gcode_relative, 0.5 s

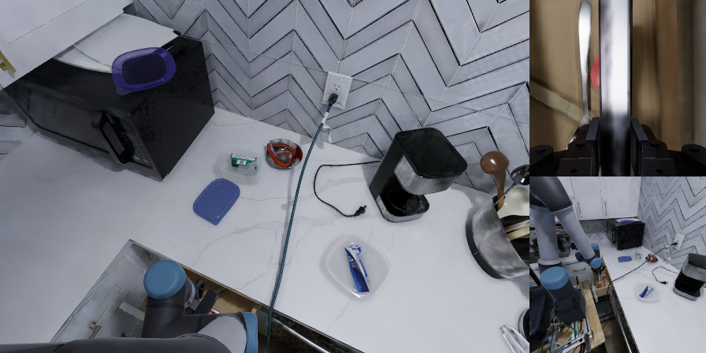R 230 266 -41, 0 0 -100, -100 9 0, 17. Camera 157 12 827, 53 24 -81, 41 -91 0

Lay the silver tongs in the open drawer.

G91 G1 X1.7 Y-0.1 Z-29.3 A0.0 B0.0 C0.0 S0.0
